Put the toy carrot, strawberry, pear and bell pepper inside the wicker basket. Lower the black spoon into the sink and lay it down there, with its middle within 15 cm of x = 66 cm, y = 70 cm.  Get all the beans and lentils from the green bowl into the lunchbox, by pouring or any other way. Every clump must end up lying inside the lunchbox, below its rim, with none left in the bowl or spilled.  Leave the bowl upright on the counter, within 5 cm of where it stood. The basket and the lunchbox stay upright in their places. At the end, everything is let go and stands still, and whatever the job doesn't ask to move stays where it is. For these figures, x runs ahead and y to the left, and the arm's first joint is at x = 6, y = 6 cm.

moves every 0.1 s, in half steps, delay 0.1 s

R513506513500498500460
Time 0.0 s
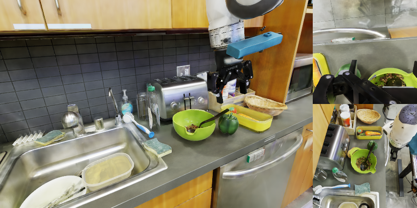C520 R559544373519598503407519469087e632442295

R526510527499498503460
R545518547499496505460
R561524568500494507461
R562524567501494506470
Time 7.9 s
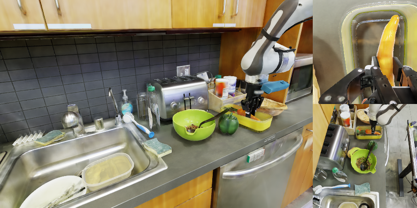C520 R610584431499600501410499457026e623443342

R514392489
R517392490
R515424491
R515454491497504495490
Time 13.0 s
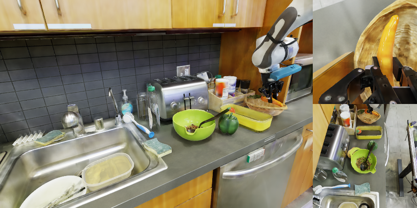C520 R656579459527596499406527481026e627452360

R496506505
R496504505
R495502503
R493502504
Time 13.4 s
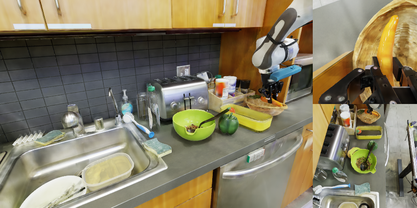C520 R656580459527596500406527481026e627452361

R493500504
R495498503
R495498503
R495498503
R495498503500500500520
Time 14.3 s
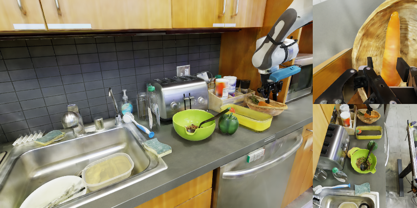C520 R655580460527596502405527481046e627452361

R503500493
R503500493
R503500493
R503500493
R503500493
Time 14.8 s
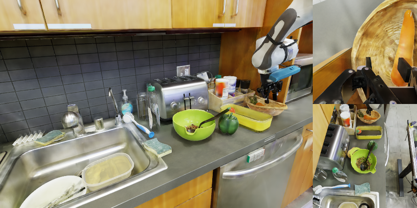C520 R655580460527596501405527481046e627452361

R502500496
hold
R497488499
R493476500
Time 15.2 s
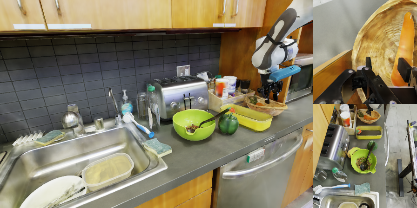C520 R655580460527596500405527481046e627452361

R486458499
R479444496501496502500
R467444492504488502500
R458448486505482504500
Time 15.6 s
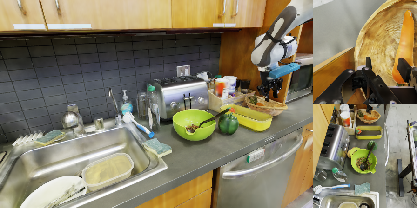C520 R654575461527596501406527481046e627451359

R451458478505472504510
R446468470508464505510
R440476467510456505508
R434478465513450506500
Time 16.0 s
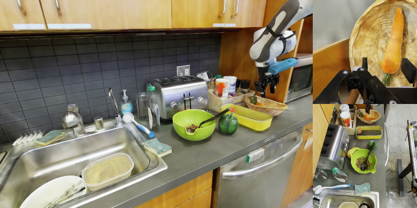C520 R648571461525597506408526470057e627448354

R431482465515444505500
R430484463516442504500
R430484463518440506500
R432486462518440506500
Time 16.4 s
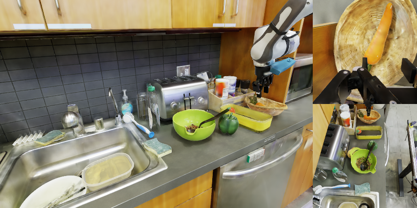C520 R639570459519597517418525449057e627445348

R432486462518440506500
R430488463518442506500
R428490462519442507500
R426490463517444508500
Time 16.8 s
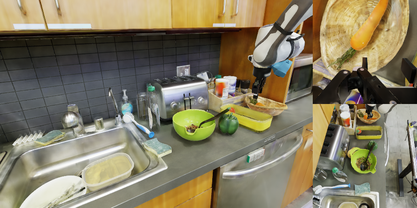C520 R630569456511596527434528430057e627443343

R427492465517444508500
R428492467519444507500
R427494469519442507500
R430498470519442505500
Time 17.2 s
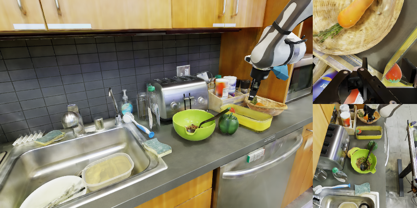C520 R619570454498594534453529417057e626442340

R434502472519446505500
R442504477518450503500
R461502482516464500500
R472506489514470496500
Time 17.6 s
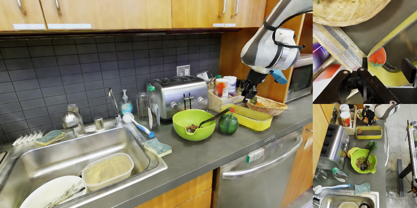C520 R609571451484591537473532409057e624442340

R480510494513474494500
R486514497511478495500
R490516504509484495500
R496516509509490495500
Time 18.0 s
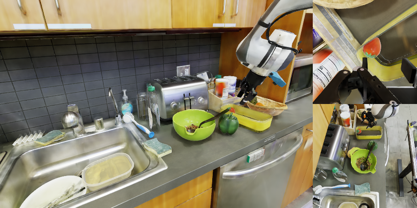C520 R605573450479590538483535408057e622442340

R497518511509492495500
R498518513507494493500
R498518513507494493500
R501518513507494493500
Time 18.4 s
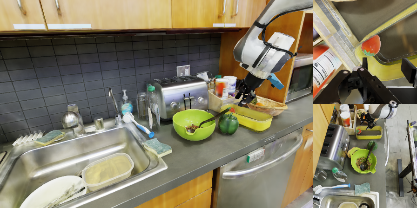C520 R603575451477589539486536408057e621443343

R505512511506496494500
R511508510505498492500
R514502508505500492500
R515500505505500492500
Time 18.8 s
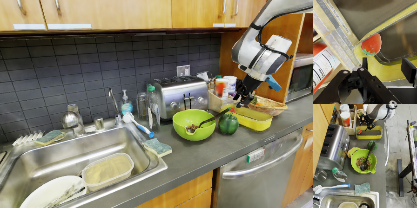C520 R602577451476589539487536408057e620444345

R515498502505500492500
R515498502505500492500
R512500500506500494500
R508502498
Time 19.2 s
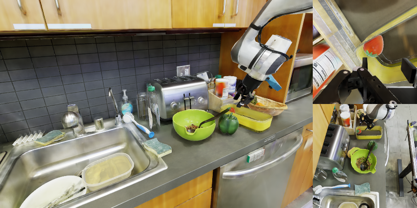C520 R603576453478589540487538409057e620444345

R504502495
R503502493
R503500493
R502500496
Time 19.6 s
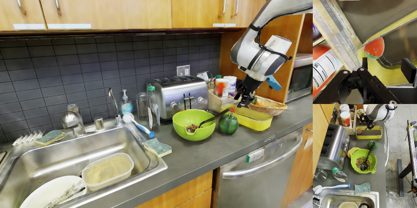C520 R604577452480589541488539409057e619444346

hold
hold
hold
hold
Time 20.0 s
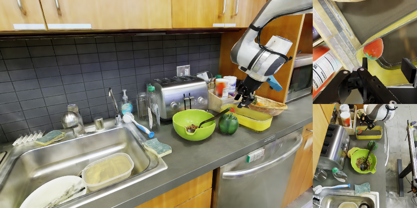C520 R604577452479589541488539409057e619444346

hold
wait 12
R495504510501494497500
R490506522502490496500
R485522533502490496500
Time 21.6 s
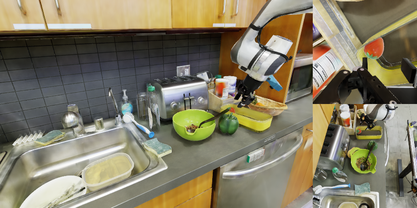C520 R604576452479589542490540409057e619445346

R483540541502492499500
R482560544
R486574546
R489572547
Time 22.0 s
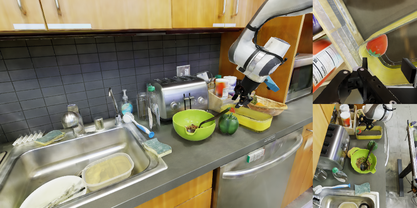C520 R601580455477588542493541409057e618447350

R492566545
R497548537
R499532529
R500526523
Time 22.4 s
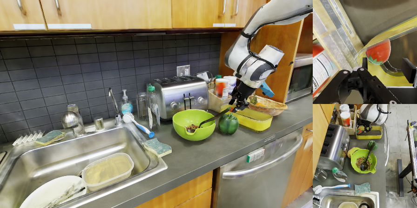C520 R600586458477588541493540409057e617450357

R501524521
R502530518
R503536517
R505538516
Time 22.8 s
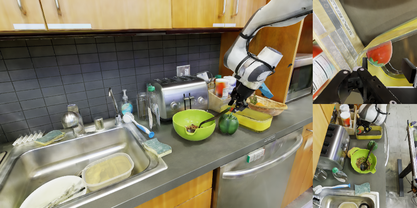C520 R599588458476588541493541409057e616451359

R505538516
R502532515
R501526513499500498500
R500524507497496507500e516512523
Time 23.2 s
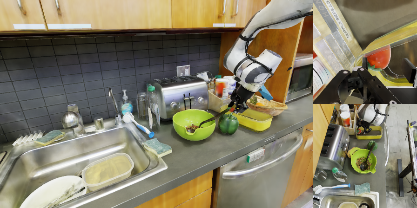C520 R599590458477588541493541409057e617452360

R499524498494494513500e526510519
R498524497493492516500
R499524494493492516500
R497522495495494510500
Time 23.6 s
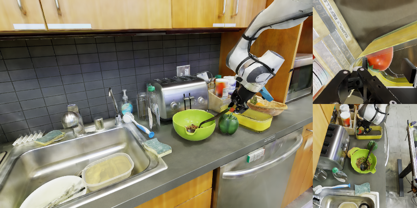C520 R600591458471587540493539408057e619452361

R492520495494496506500
R491518496
R491518496
R493518497497498502460
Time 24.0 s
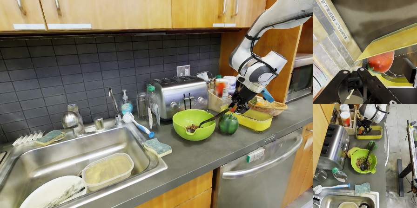C520 R600591458468587539494539408057e621452361

R496518498497498502460
R497516499497498502460
R498512501498500501460
R500512500497500499460
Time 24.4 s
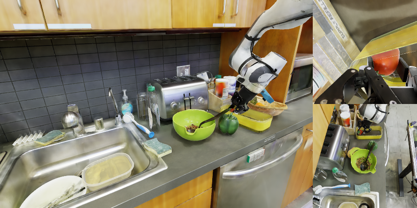C520 R599592458468587538494538408041e621453362

R500512500497500499460
R500512500497500499460
R500512500
R500512500
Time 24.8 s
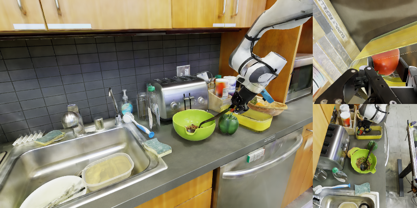C520 R599592458468587538494538408041e621453362

R500512500
R500512500
R499502498
R500492496
R501472490
R502452485
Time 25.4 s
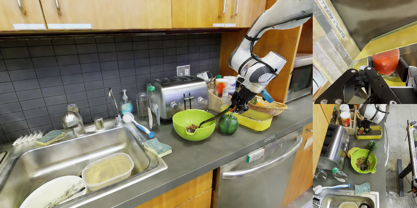C520 R599592458468587537495538408041e621452361

R502452485
R502454485
R503462486
R503470486
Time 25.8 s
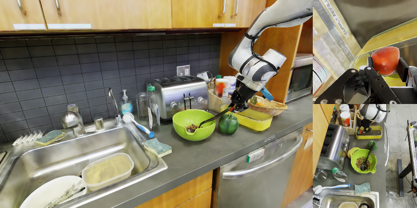C520 R599589457468587537495537407041e621451359

R504476488
R502478492
R500484493
R498490497
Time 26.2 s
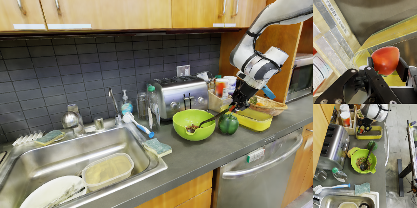C520 R599586456468587537494537407041e621450357

hold
hold
R502506503
R502506503
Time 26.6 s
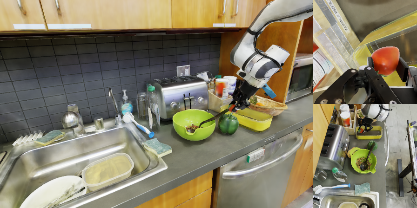C520 R599585455468587537494537407041e621449355

R500506504
R500504504
R500504504
R500504504
R500504504
R500504504
R500504504
R500504504
R499502505
R500500507
R500498507
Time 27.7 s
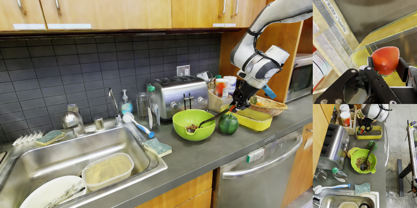C520 R599586455468587537494537407040e621449356

R500498504
hold
hold
hold
